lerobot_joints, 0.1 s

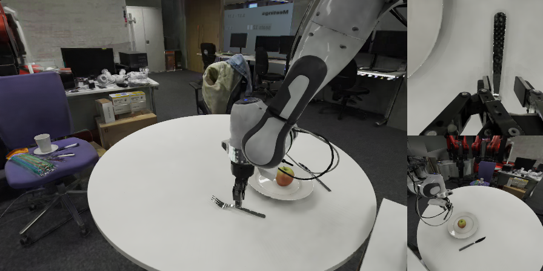R joints 4 25 2 -135 -3 160 -14, 502 57 45, 0 0 -100, -38 92 0, 37. Camera 183 556 560, 63 -65 -43, -72 -69 -1
{"j1.pos": 3.8, "j2.pos": 25.1, "j3.pos": 2.1, "j4.pos": -134.7, "j5.pos": -3.2, "j6.pos": 160.0, "j7.pos": -13.7, "grip.pos": 42}

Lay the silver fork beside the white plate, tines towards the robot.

{"j1.pos": 3.9, "j2.pos": 25.6, "j3.pos": 2.0, "j4.pos": -134.4, "j5.pos": -3.3, "j6.pos": 160.3, "j7.pos": -13.6, "grip.pos": 43}
